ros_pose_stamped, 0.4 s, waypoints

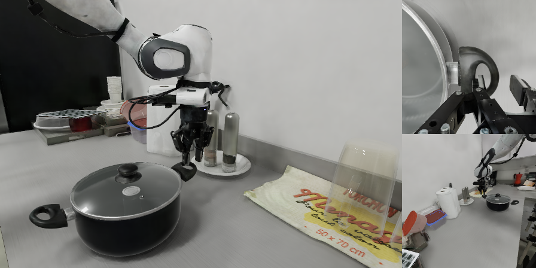R 691 -160 126, -2 1 -100, 100 -9 -2, 35. Camera 281 -612 397, 67 68 -30, 72 -69 2
pose: {position: {x: 0.6909, y: -0.1599, z: 0.1256}, orientation: {x: -0.739, y: -0.674, z: 0.006, w: 0.011}}
gripper: {position: 0.0345}

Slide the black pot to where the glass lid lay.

pose: {position: {x: 0.6960, y: -0.1597, z: 0.1095}, orientation: {x: -0.745, y: -0.667, z: 0.003, w: 0.002}}
gripper: {position: 0.0346}
